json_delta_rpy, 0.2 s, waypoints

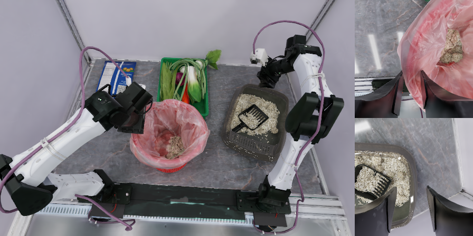R 486 -320 177, 39 46 -80, 91 -31 26, 55. L 187 184 215, 49 -2 -87, -5 -100 -1, 30. Camera -150 32 848, 52 1 -85, 5 -100 2

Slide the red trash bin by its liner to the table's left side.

{"right": {"position": {"x": 4.6, "y": 6.3, "z": -20.5}, "rotation": {"roll": 2.0, "pitch": -0.2, "yaw": 3.6}, "grip": 0.69}, "left": {"position": {"x": 3.8, "y": 33.9, "z": 5.1}, "rotation": {"roll": 0.3, "pitch": 0.3, "yaw": -0.4}, "grip": 0.21}}
